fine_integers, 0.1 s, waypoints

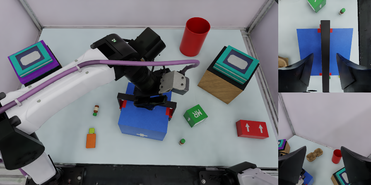R 273 -197 595, 90 41 12, 41 -91 6, 88. L 237 -35 194, -11 -55 -83, -99 16 2, 56. Camera 0 -2 707, 45 2 -89, 2 -100 -1
27290,-19670,59542,-18604,-4627,-21318,8780,23655,-3502,19418,17107,-20069,4985,5645

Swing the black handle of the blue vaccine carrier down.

27289,-19671,59551,-18600,-4626,-21321,8780,23647,-3500,19085,17115,-20104,5189,5588
